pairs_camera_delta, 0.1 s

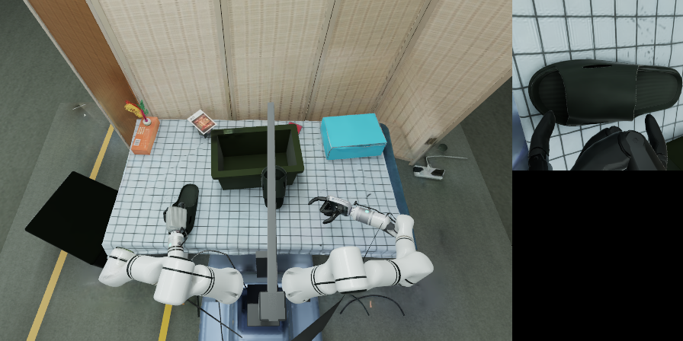R 249 173 1142, -90 13 -43, -41 -59 69, 96, tips -30 71 138, -37 152 143, -34 80 86, -46 80 70, -60 81 55. L -345 207 1232, 3 18 98, 9 -98 17, 97, tips 38 70 137, 47 155 140, 45 79 82, 56 80 65, 68 77 50. Camera 1277, -1 -46 -89

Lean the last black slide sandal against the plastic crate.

R: position x=+0 y=+0 z=+0 grip=+6 thumb thumb_x=+0 thumb_y=+1 thumb_z=+0 index index_x=+0 index_y=+0 index_z=+0 | L: position x=-1 y=+1 z=+6 grip=+5 thumb thumb_x=+0 thumb_y=+0 thumb_z=+0 index index_x=+0 index_y=+0 index_z=+0
